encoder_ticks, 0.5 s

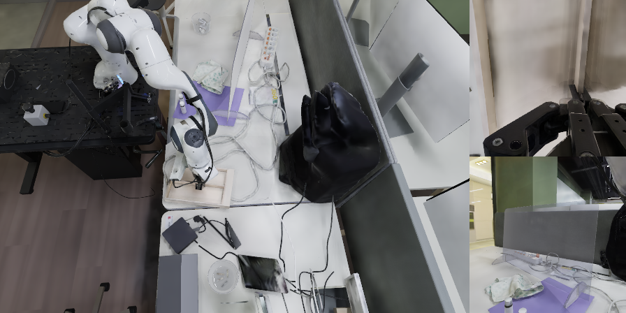R joints -44 56 -14 -84 12 142 -51, 398 -613 29, -3 -11 -99, 19 98 -11, 5. Camera 507 -1047 1150, 3 45 -89, 100 -7 0
1549,2689,1883,1098,2189,3667,1470,5

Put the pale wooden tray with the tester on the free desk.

1552,2503,1892,949,2194,3583,1443,0
